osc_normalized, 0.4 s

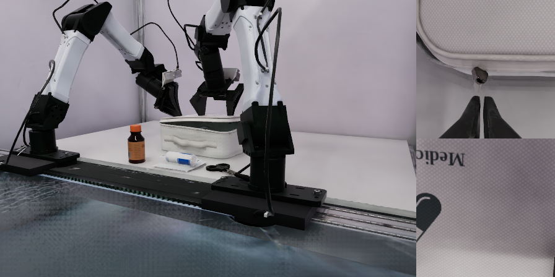R 338 -36 108, 46 1 -89, 0 -100 0, 85. L 420 149 91, 8 -86 -50, -98 2 -18, 0. Camera -570 -490 237, 87 46 -19, 47 -88 0

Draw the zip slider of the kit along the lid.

[0.000, 0.000, 0.000, 0.000, 0.000, 0.000, -0.99, 0.012, -0.001, 0.001, 0.000, 0.000, 0.000, 0.35]
